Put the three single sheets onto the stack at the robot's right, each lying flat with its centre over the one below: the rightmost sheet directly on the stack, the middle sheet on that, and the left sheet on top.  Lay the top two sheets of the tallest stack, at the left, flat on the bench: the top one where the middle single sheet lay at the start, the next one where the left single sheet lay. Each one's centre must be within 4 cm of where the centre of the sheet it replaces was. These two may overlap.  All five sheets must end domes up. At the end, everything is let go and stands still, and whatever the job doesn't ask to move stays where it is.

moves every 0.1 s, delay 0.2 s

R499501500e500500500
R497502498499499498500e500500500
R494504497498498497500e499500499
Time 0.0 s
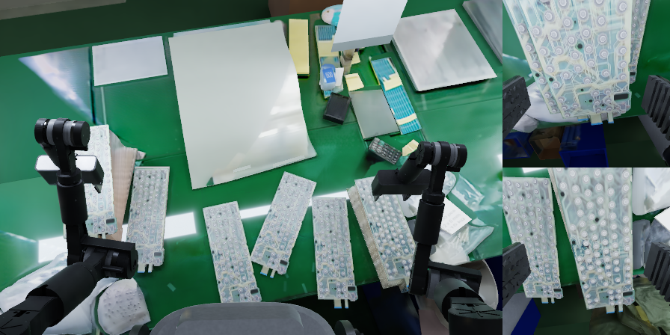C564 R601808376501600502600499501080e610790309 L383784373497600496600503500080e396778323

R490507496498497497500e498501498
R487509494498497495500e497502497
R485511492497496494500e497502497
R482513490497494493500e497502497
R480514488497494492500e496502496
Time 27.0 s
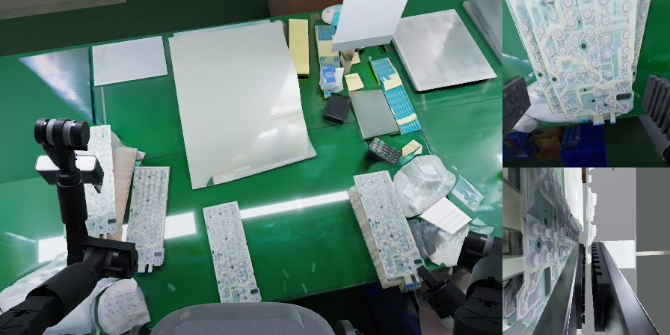C564 R626832329443503582500400503005e654759315 L383784373497600496600503500080e396778323

hold
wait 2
R500504500499500500495
R500508500498500500495
R500505500494500499514
R500500501490500498509
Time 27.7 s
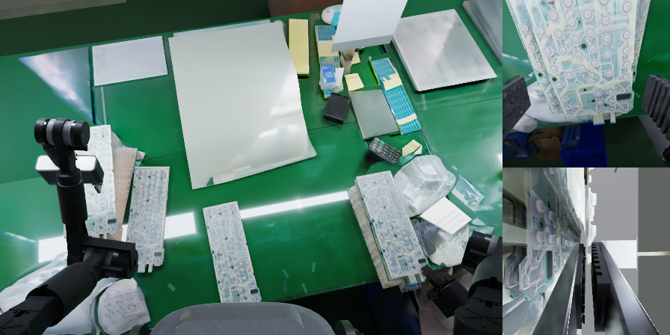C564 R627833330443504582499400504005e656756316 L383784373497600496600503500080e396778323

R500496502486500498508
R501495501483500497500
R502496501483500497500
R501497502483500497500
R501497502484500497500
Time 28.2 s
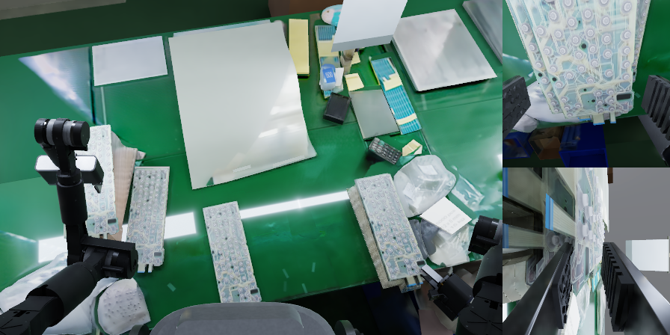C564 R627834329444527578495404529019e657746322 L383784373497600496600503500080e396778323

R501497501485500498500
R502496498492500499510
R502496496499499500510
R503498492
R503499492
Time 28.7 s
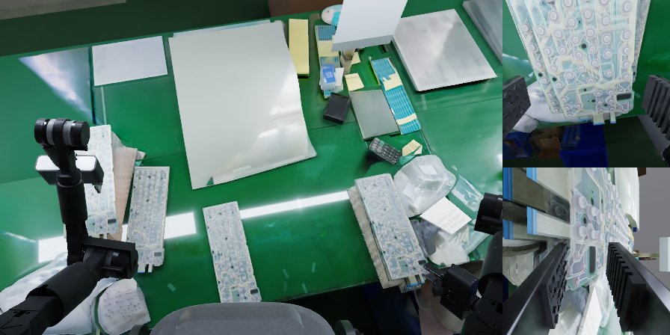C564 R628833328445546570491414550029e656732330 L383784373497600496600503500080e396778323

R503499493
R503499494
R503500494
R502500495
R502494496503500500511
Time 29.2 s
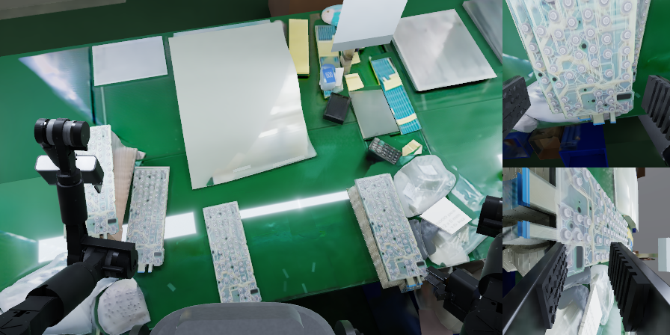C564 R630832325445546569491414550029e657733328 L383784373497600496600503500080e396778323

R502488496505500500511
R503488495505500500500
R502492496503500500500
R501498497
hold
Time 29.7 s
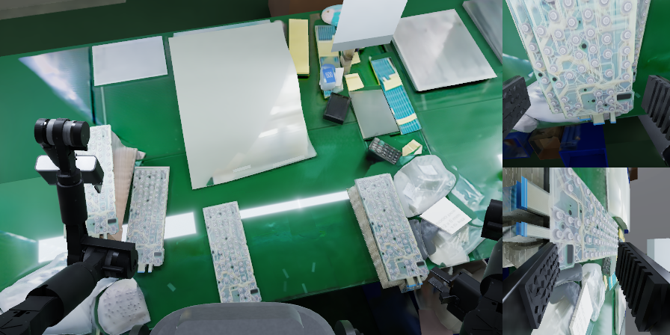C564 R631828323445542572491411545039e659734327 L383784373497600496600503500080e396778323

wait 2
R492500504502500500500e495504503
R469500513505500501500e481512512
R439501520507500501500e462521523
R415499520507500501500e445527529
R403495514506499501500e433528530
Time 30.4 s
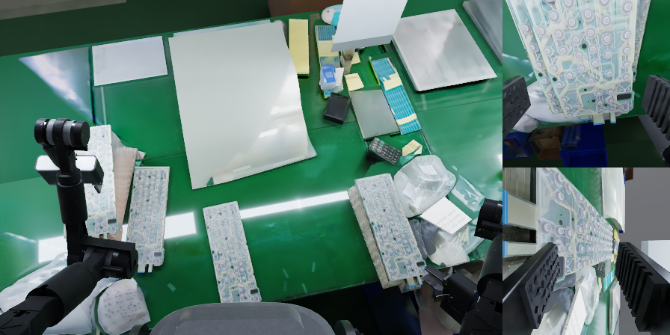C564 R619827328446537576491408538039e650738331 L383784373497600496600503500080e396778323

R400491505505497500500e427526527
R409489496503496500500e429521521
R429489491501497499500e442514514
R455492492e463508507
R481496496e485502503
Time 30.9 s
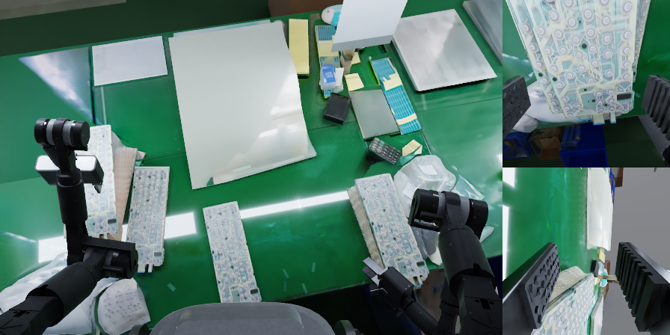C564 R578823330445531577487405529039e623749341 L383784373497600496600503500080e396778323

R495499499
hold
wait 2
R494504501500499499500e497501500
R480515505501498496500e489503501
R460527510501498492500e478507500
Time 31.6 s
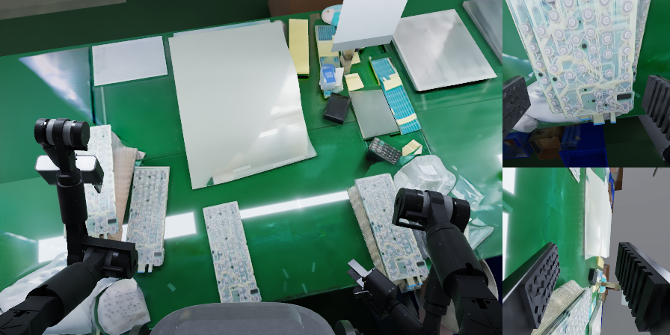C564 R569822328444531577487405530039e613751343 L383784373497600496600503500080e396778323

R441535512501498490500e468509500
R425538513499499490500e461511498
R414537510495499491500e456511497
R408532505492500492500e453509496
R405524498490499494500e452508494
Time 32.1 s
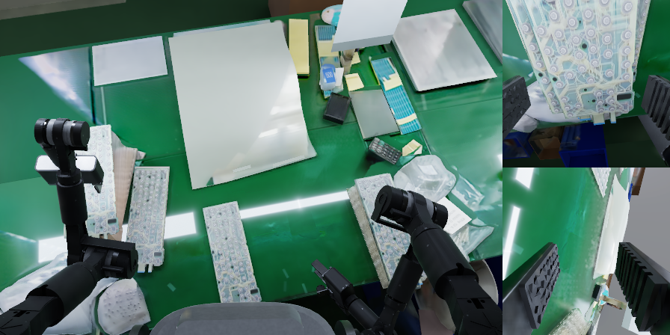C564 R542840332449543574468410530039e600755342 L383784373497600496600503500080e396778323

R408515491488499497500e455506493
R418507487488499499500e462504492
R436501486490499500500e471502494
R460497491494499501500e482500496
R483497497e493499499
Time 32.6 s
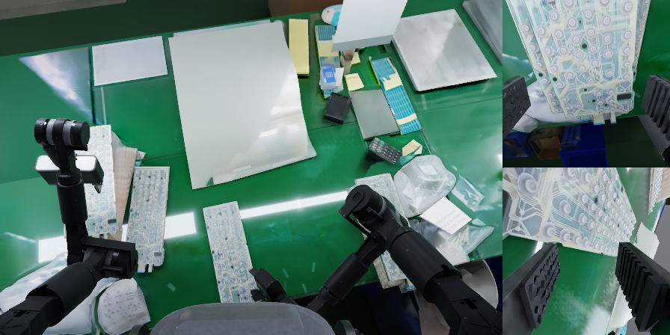C564 R495850327452563561459422548039e579758339 L383784373497600496600503500080e396778323

R496499500
hold
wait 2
R501506500500502500500
R502512499500503500500
R502514497499504500500e514524486
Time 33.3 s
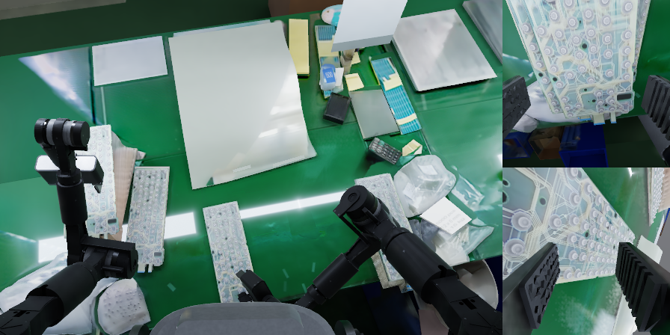C564 R491851327452564560460423550039e576760337 L383784373497600496600503500080e396778323

R501509498e519523487
R504508498
R502506499
R500505500
R500504500e513512492
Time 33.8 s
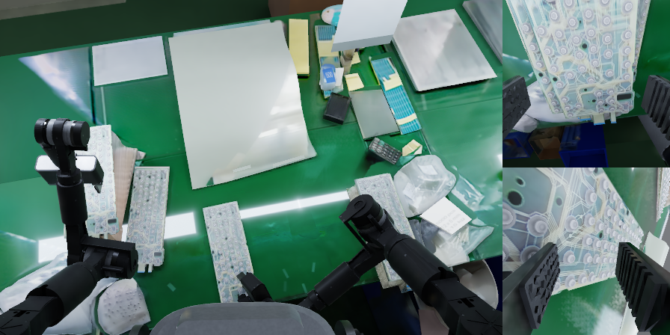C564 R491855326454564561462423551039e580766333 L383784373497600496600503500080e396778323

R500504500e515514491
R504505498
R505503496
R506501491
R506501487e512512490
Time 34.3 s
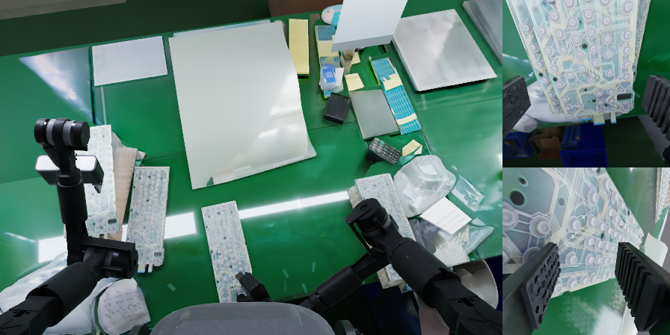C564 R490856326454563562462423551038e583771330 L383784373497600496600503500080e396778323

R506502487e513514489
R507503488
R505502493
R504502493
R504502492e507508493
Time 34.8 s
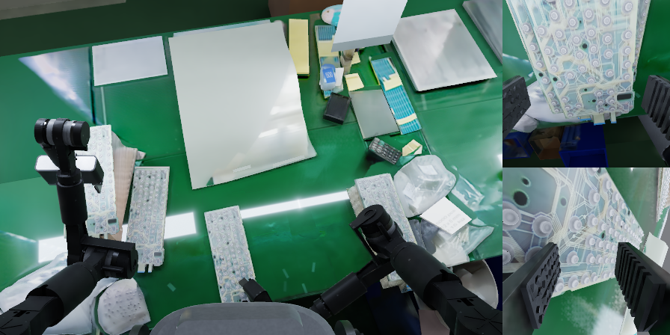C564 R493856321454564562462423551038e587774327 L383784373497600496600503500080e396778323

R504502491e509509492
R505502491
R505502492
R504502493
R503502494
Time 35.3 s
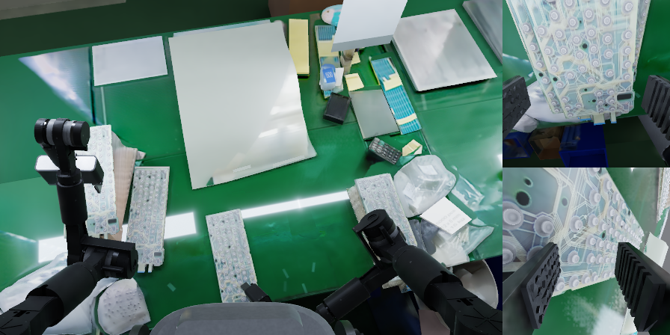C564 R494855318454563562462423551038e589777325 L383784373497600496600503500080e396778323

R504502494
R504502495e507506494
R503502496e507506494
R503496497
R501490498
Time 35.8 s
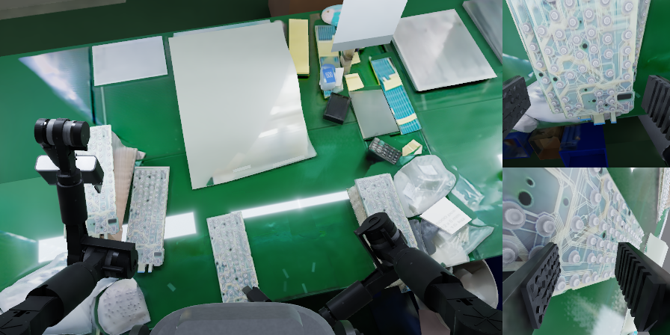C564 R495856315454563562462423551038e590778323 L383784373497600496600503500080e396778323

R500490500
R500495501
hold
hold
hold
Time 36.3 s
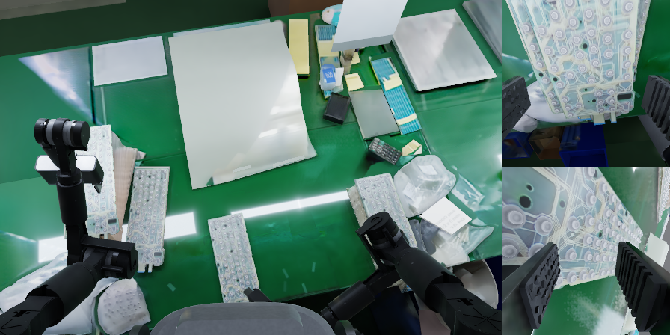C564 R496853314454565561462424552039e591779323 L383784373497600496600503500080e396778323

hold
R504500495503500502492
R507500490505501504492
R509502486505501504500
R508502486505501504500
R508502486505501504500
R506503488503500502500
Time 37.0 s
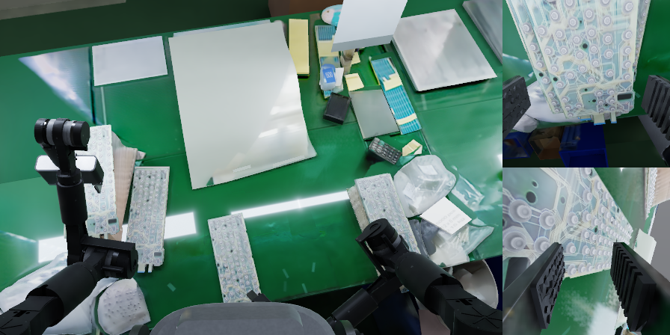C564 R499852311451555567468417545032e592782319 L383784373497600496600503500080e396778323

R506502489503500502500
R508500489506501504500
R509501486506501505500
R508501485506501505500
R506501489504501503500
